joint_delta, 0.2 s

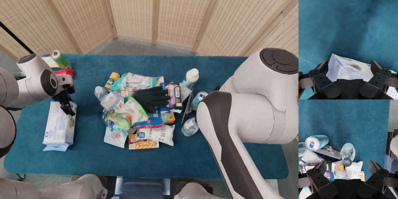R joints 1 -41 0 -154 -1 112 45, 326 -249 296, -2 -1 -100, -100 -3 2, 85. L joints 14 12 8 -140 -6 136 43, 380 398 53, -25 -15 -96, -83 -47 29, 85. Camera 145 -25 862, 36 2 -93, 8 -100 0

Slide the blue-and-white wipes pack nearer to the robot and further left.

L510441516421553538553500
